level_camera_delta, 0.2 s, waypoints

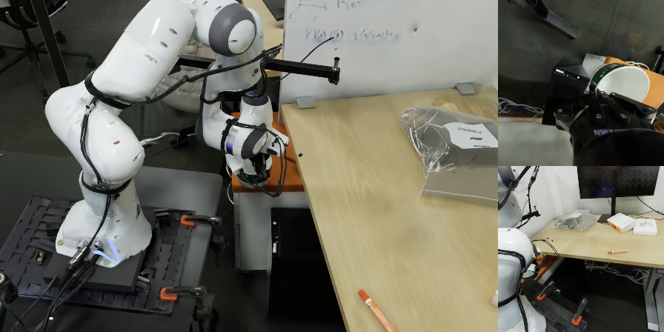R 33 1138 1078, 4 99 11, -33 -9 94, 6. Camera 1001, 0 71 70, 100 0 0

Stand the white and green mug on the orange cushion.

R493516526498494499494
